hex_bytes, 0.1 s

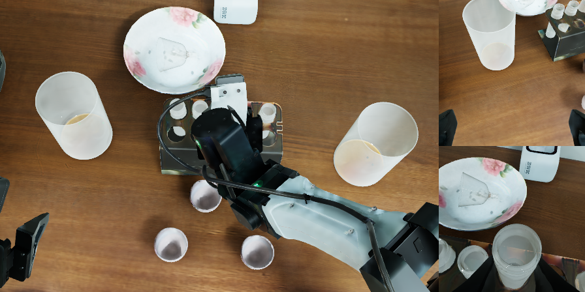R 38 725 368, -8 50 86, 99 -5 12, 29. L -242 621 162, 26 64 72, 94 0 -34, 87. Camera 856, 4 92 38, 100 -4 0

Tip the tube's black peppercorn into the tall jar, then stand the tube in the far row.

7DC80881E7FF802812C188008008008008008001D5
